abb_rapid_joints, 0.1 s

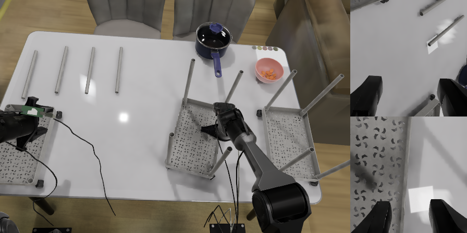R joints 14 103 -77 -13 53 31, 378 -215 107, 20 -13 -97, -9 -99 11, 33. L joints 28 85 -65 -38 57 -27, 337 350 217, 61 -23 -76, 71 -27 65, 50. Camera -3 -2 919, 48 -4 -88, 5 -100 8
T_ROB_R: MoveAbsJ [14.4,103.3,-77.2,-12.7,53.4,30.7], vmax, fine, tool0;
T_ROB_R: g_MoveTo 32.7;
T_ROB_L: MoveAbsJ [27.9,85.2,-64.5,-38.3,57.1,-27.0], vmax, fine, tool0;
T_ROB_L: g_MoveTo 50.3;

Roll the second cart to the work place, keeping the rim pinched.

T_ROB_R: MoveAbsJ [12.6,104.6,-77.6,-8.4,52.0,30.9], vmax, fine, tool0;
T_ROB_R: g_MoveTo 32.6;
T_ROB_L: MoveAbsJ [26.6,85.3,-63.7,-40.0,58.7,-30.8], vmax, fine, tool0;
T_ROB_L: g_MoveTo 50.8;
